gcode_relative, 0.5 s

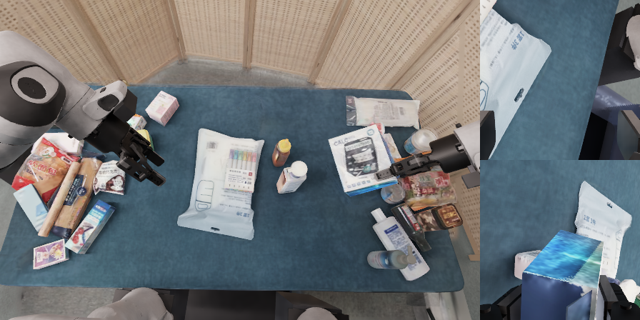R 398 -343 251, -23 70 -67, -23 63 74, 33. L 339 185 302, -28 -61 -74, -74 -35 57, 70. Camera 172 -7 843, 36 3 -93, 10 -99 1

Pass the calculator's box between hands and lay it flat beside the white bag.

T1 G91 G1 X-33.6 Y126.2 Z36.4 A15.4 B4.7 C-4.9 S0.0
T2 G91 G1 X8.0 Y-34.4 Z-4.7 A-15.9 B18.9 C15.9 S70.0
